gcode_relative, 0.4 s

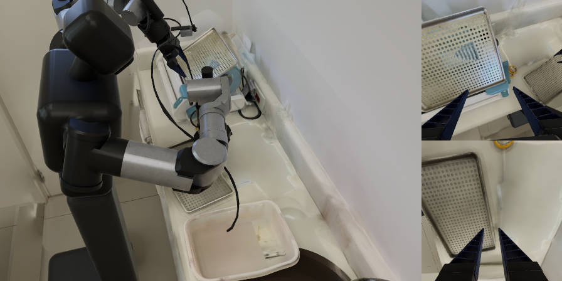R 365 -30 74, 6 9 -99, 99 9 7, 34. L 342 320 207, 54 -15 -83, -25 -97 1, 103. Camera 122 -888 997, 18 70 -69, 97 -26 0

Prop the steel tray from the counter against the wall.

T1 G91 G1 X-2.9 Y11.5 Z-16.4 A-2.9 B1.8 C4.2 S32.9
